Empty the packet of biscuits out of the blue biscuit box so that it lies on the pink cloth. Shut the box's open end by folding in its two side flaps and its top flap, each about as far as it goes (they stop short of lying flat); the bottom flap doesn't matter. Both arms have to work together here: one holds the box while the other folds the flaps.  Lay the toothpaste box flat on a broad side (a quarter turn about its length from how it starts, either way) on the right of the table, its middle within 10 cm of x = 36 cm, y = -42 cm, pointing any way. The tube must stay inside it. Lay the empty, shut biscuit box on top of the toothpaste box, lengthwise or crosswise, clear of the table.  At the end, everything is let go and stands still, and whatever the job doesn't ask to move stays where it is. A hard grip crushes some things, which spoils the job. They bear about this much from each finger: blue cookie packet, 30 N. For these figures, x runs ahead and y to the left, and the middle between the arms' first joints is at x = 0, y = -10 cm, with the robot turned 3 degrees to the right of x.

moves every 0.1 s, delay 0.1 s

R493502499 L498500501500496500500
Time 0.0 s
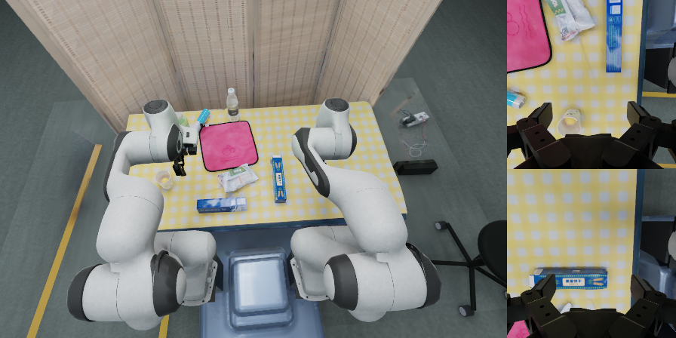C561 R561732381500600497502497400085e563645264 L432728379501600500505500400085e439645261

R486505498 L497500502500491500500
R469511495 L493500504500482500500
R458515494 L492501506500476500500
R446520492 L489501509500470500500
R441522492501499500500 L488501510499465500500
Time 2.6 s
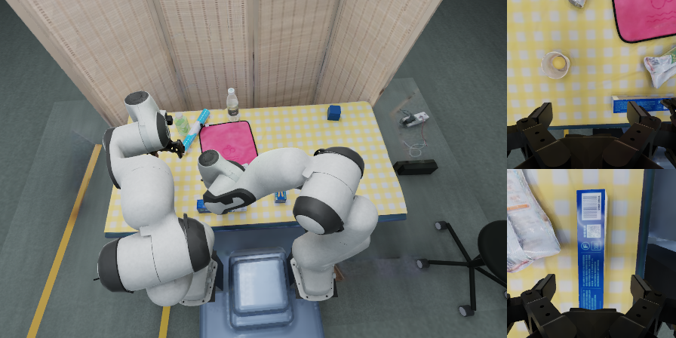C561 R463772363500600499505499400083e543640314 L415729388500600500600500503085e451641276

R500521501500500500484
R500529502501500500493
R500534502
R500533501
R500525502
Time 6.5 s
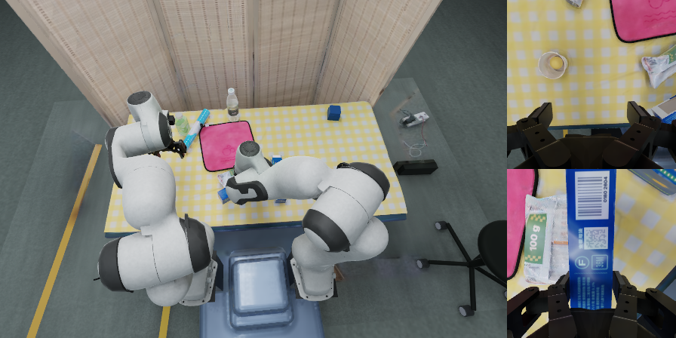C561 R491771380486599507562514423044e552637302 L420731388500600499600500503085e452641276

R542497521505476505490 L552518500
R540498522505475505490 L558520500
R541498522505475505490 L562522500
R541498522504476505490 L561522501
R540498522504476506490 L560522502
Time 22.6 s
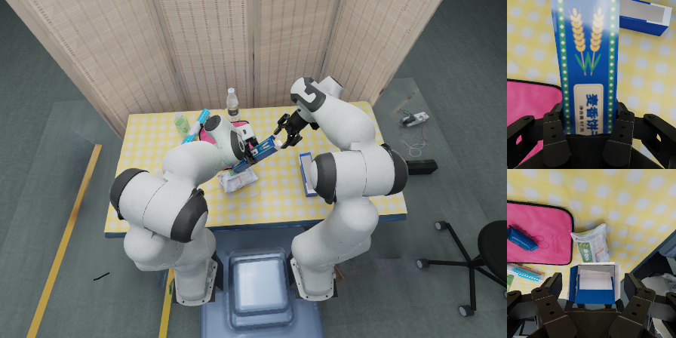C561 R527742416442578478534499406078e561640322 L500757405541590514534500406047e448638303

R496501499500500501460
R497501500500500500460
R497501500500500500460
R497501500500500500469
R498501500500501500478
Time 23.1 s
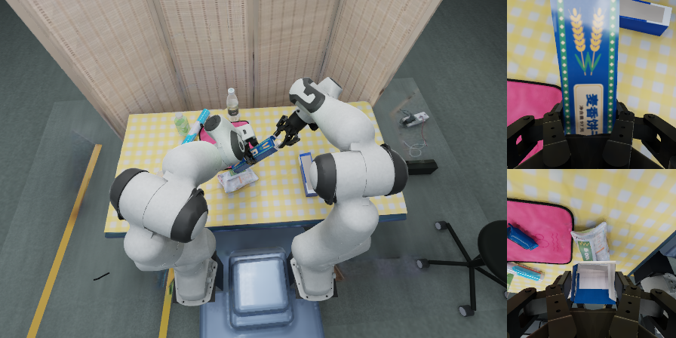C561 R526743416441578478534499406041e561640322 L500757405541590514534500406047e448638303

R501500501500501500487
R503498502500500500495
R512489503500500500540
R521482505500500500540
R527475506500500501540
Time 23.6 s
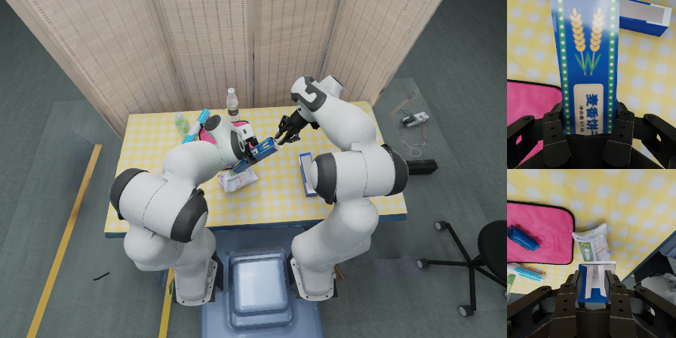C561 R529740417441578479533499406030e562640322 L500757405541590514534500406047e448638303

R526474504500499500540
R515484502500499500540
R505494500500500500535
R498502499500500500527
R498501501500500500518
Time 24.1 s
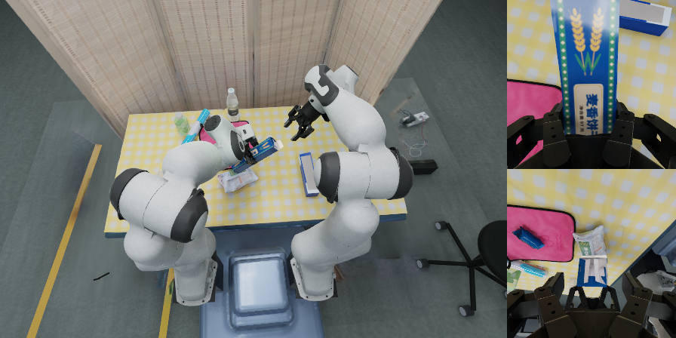C561 R538732419441578478534499406071e564640321 L500757405541590514534500406047e448638303

R499500501500500500510
hold
hold
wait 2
R507500500
R515501500500502500500
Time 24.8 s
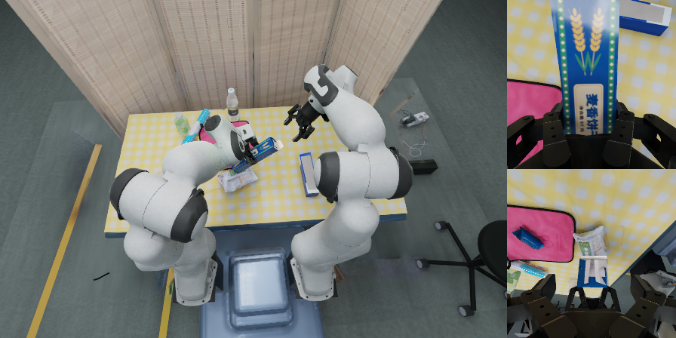C561 R538732419441578478534499406085e564640322 L500757405541590514534500406047e448638303

R535503499500503500500 L502501500
R549505497500503500500 L504501500500500501490
R563507497500504500500 L515504500500502504490
R568507498500504500500 L525506499499503506490
R569507497500504500500 L542510499498504508490
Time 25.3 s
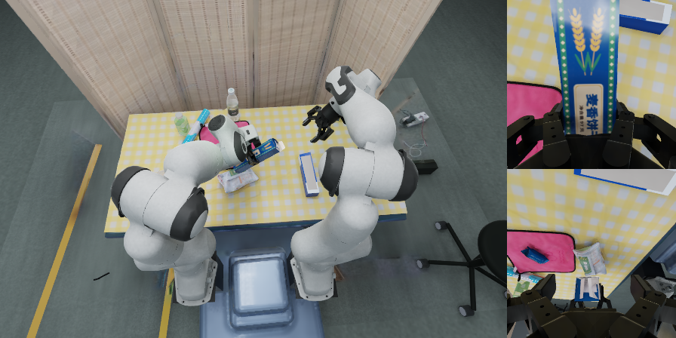C561 R565735419440578484526500403085e568641324 L505759405537592513531500405047e448639308

R568506495500504500500 L549513500498505510490
R567506490500504499500 L555514501498505511490
R566506485500504499500 L556515502498505512490
R565506478500504500500 L555515502498506513490
R564506475500504500500 L555514502498506513490
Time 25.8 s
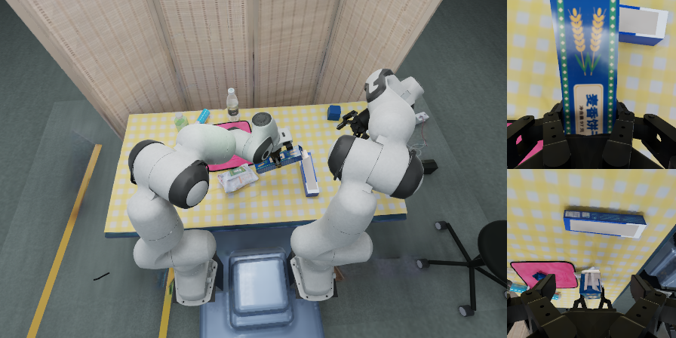C561 R597738415439579489518500402085e575644330 L530766404521598506522501402047e450645327

R564506473500504500500 L556512502498505513490
R564506473500504500500 L555512502498505513490
R557505476500503500500 L552514502499505512490
R551505479500502500500 L547516503499505510490
R534502487 L533519504499504508490
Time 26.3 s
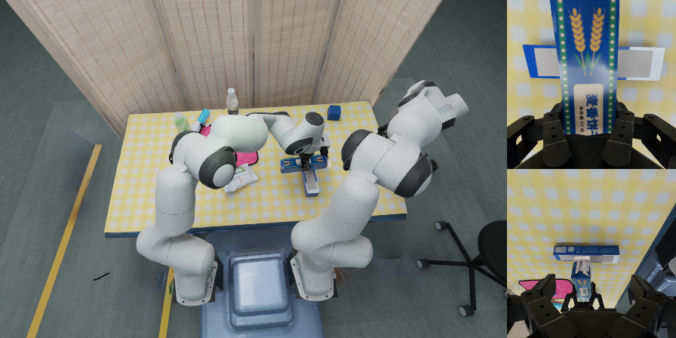C561 R633742402439579495509500400085e584649335 L561775404499600501509501400047e467662346

R523502491499501500500 L524520504499502506490
R509500497 L510520503
R502499499 L503518502
L498511502
L499506502
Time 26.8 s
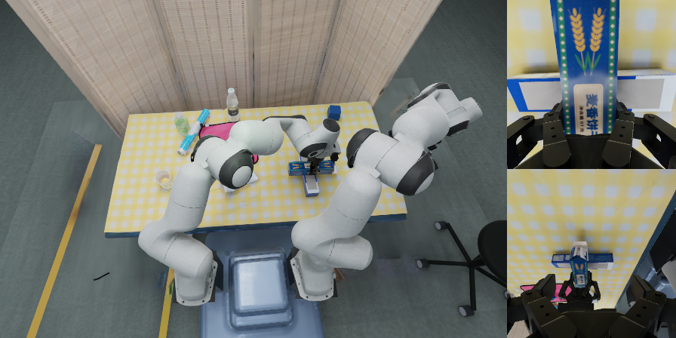C561 R639742400439579495508499400085e588651338 L567786405493600500508500400047e477673351

L501501501
L500500500
hold
hold
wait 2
L500499501499500500538
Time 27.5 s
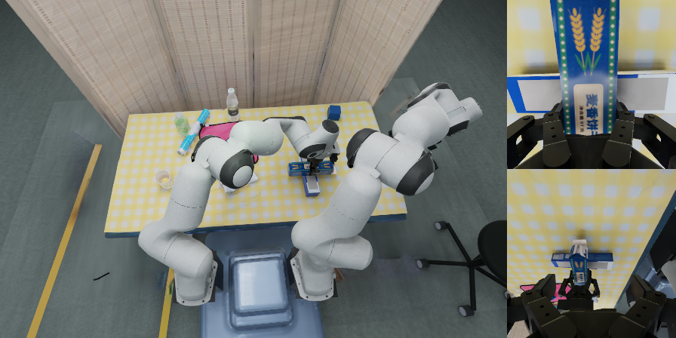C561 R639742400439579494508499400085e588651338 L567787405493600500507500400047e477674351

L500499501499500500538
L500497500500500500538
L501494499500500500530
L500484499500500500521
L499476499499500500511
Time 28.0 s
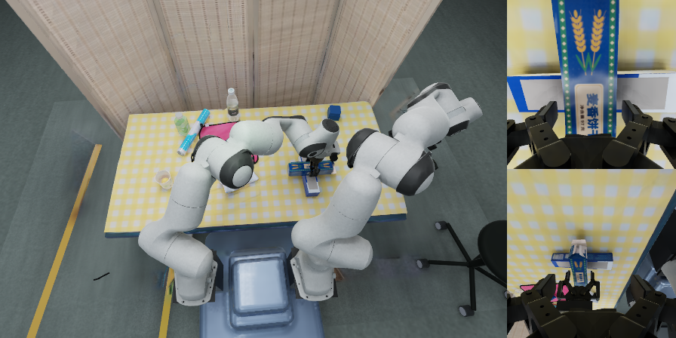C561 R639742400439579494508499400085e588651338 L567785405493600500508501400083e476672350

L495461499
L491452498
L485443498
L482441497
L485455497
